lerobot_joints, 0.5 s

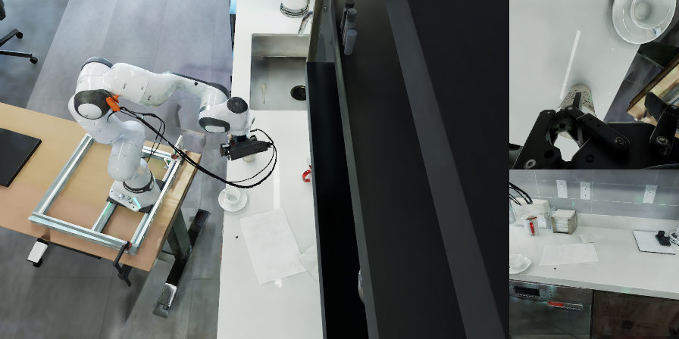R joints 14 -20 8 -144 10 124 -112, 390 174 146, -3 8 -100, -81 -59 -2, 88. Camera 758 -748 1570, -17 52 -84, 95 31 0
{"j1.pos": 13.7, "j2.pos": -19.9, "j3.pos": 7.7, "j4.pos": -143.6, "j5.pos": 9.5, "j6.pos": 124.3, "j7.pos": -111.6, "grip.pos": 100}

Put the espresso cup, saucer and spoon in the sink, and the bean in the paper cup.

{"j1.pos": 7.2, "j2.pos": -23.3, "j3.pos": -0.3, "j4.pos": -150.2, "j5.pos": 0.2, "j6.pos": 127.7, "j7.pos": -123.3, "grip.pos": 100}
